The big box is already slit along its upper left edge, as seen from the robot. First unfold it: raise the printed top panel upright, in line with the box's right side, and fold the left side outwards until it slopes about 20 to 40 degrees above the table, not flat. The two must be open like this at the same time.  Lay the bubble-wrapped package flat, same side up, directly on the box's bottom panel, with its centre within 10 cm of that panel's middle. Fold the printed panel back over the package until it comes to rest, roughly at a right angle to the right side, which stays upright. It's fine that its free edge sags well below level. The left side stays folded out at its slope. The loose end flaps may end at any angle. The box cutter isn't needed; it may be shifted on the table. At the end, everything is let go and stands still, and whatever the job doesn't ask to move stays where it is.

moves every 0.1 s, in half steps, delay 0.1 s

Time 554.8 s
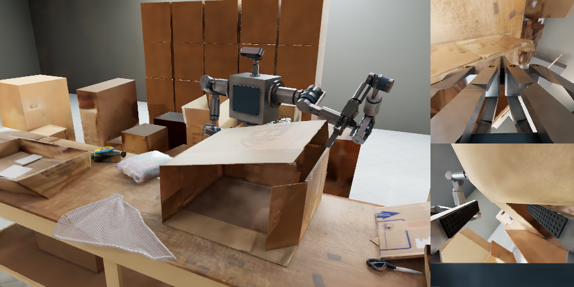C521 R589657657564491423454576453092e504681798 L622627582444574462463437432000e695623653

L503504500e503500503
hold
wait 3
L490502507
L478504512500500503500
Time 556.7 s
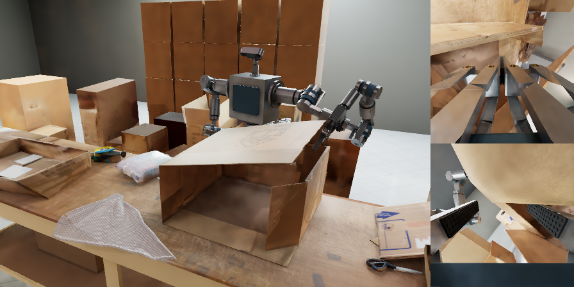C521 R589657657564491423454576453092e504681798 L609634588440571464467436431000e697628658

L496522501499500499500
L497522500499500496500
L497526500
L497528500499500499500
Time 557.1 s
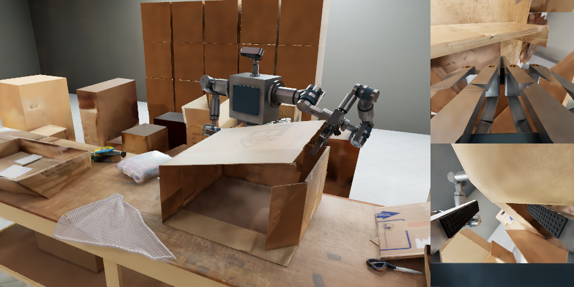C521 R589657657564491423454576453092e504681798 L608639588441572463465436431000e697630660

L497528500497500497500
L499526501
L499526501500500497500
L497528500499500496500
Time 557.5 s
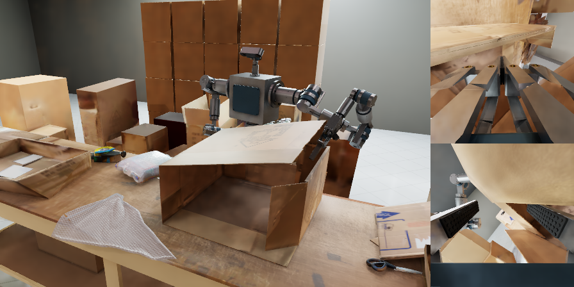C521 R589657657564491423454576453092e504681798 L607646589443573462464436432000e698632663

L497528500
L497528500
L497524500499500499500e509496516
L509516495e509494513
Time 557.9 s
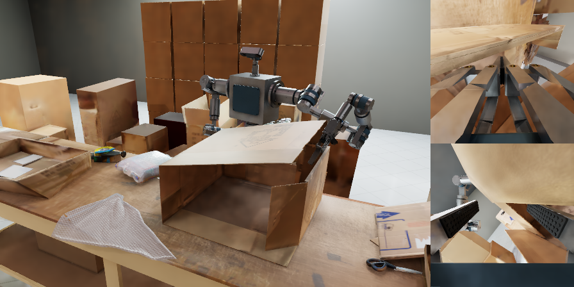C521 R589657657564491423454576453092e504681798 L606651588444573462463436432000e698634665

L522514491
L523508487500498497500
L523506487
L523506487
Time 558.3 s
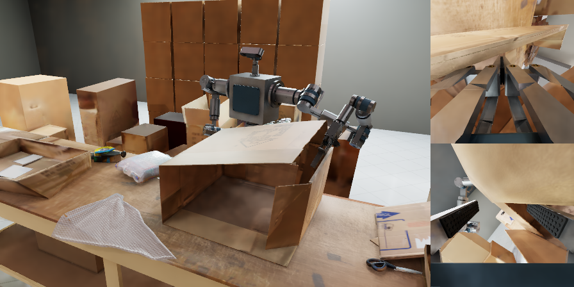C521 R589657657564491423454576453092e504681798 L610653586445573461462436433000e700633668

L522508488
L522506488500496497500
L525504486497494494500
L528504486499494493500
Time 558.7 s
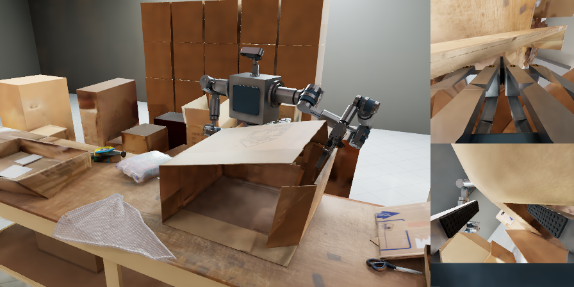C521 R589657657564491423454576453092e504681798 L614653584446574459462436433000e700634668

L526504487499496493500
L523502487499496493500
L522502488499494496500
L523506490497494494500
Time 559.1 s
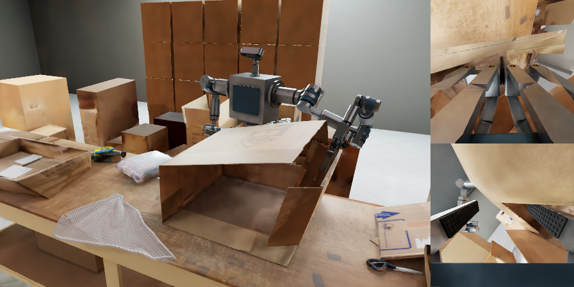C521 R589657657564491423454576453092e504681798 L620654581451576457462437432000e700633668

L523506487497494494500
L525506486499494493500
L526506487499496493500
L526506487497496494500
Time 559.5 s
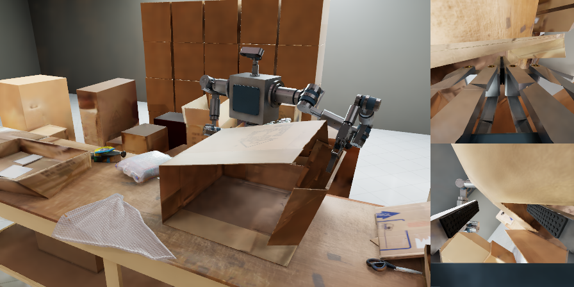C521 R589657657564491423454576453092e504681798 L625656578458578454461439431000e700632668

L522506488497494494500
L520506490497496494500e507490505
L522508488499498496500
L523510487499496496500
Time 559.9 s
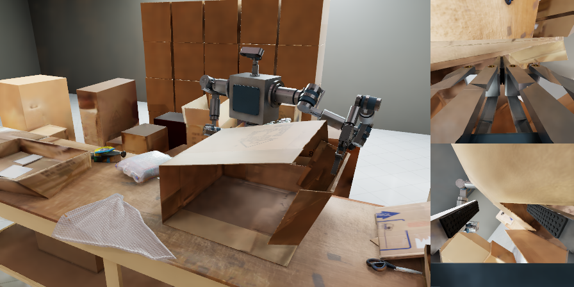C521 R589657657564491423454576453092e504681798 L630657576462579452461439431000e701631669

L523510487
L523510487499498496500
L522508488
L520508490499498499500
